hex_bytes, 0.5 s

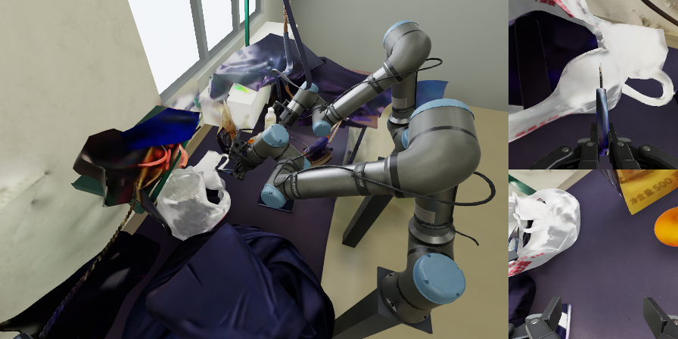R 78 759 861, -60 68 -44, 21 65 73, 88. L -84 734 643, -53 82 23, 15 -17 97, 12. Camera 887, 0 74 67, 100 0 0

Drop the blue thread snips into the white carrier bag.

901C0E43C3E9AA34EE00BB265A2A06B589548EEFF6
